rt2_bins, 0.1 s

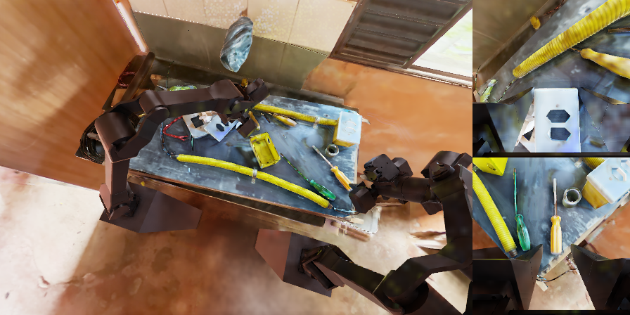R 263 -377 73, 26 30 -92, 77 -64 0, 46. L 402 69 34, 43 20 -88, -38 -84 -38, 70. Camera 37 -59 645, 32 10 -94, 28 -96 0

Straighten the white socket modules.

0 128 128 128 128 128 128 119 128 128 128 128 128 128 168
